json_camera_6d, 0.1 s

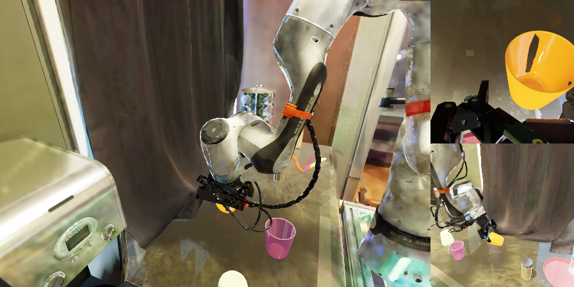R 61 180 734, 19 61 77, -93 -15 34, 88. Camera 502, -1 -92 -38
{"arm": {"position": [0.061, 0.180, 0.734], "rotation": [-0.324, 0.779, -0.537, -0.928, -0.150, 0.342], "gripper": 0.088}}

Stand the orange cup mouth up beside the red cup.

{"arm": {"position": [0.052, 0.197, 0.740], "rotation": [-0.302, 0.790, -0.534, -0.931, -0.124, 0.343], "gripper": 0.089}}
